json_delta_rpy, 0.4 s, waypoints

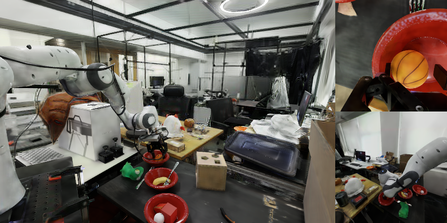R 682 256 44, 9 -18 -98, -49 85 -20, 72. Camera 164 -563 564, 57 80 -21, 82 -58 1

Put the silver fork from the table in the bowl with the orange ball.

{"arm": {"position": {"x": -11.0, "y": 1.7, "z": 25.0}, "rotation": {"roll": -0.1, "pitch": -0.4, "yaw": -0.4}}}
